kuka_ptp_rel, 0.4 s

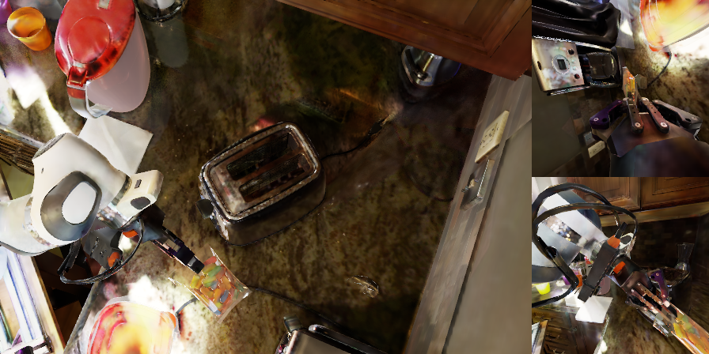R joints -25 -19 5 -153 -90 151 28, 454 -233 175, 38 -70 -60, -30 53 -80, 12. Camera 518 -415 1390, 10 23 -97, 92 -39 0

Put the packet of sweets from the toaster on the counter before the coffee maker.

PTP_REL {A1 -0.21, A2 6.71, A3 1.43, A4 -0.06, A5 -13.88, A6 -3.47, A7 14.92}
GRIP(0.1)
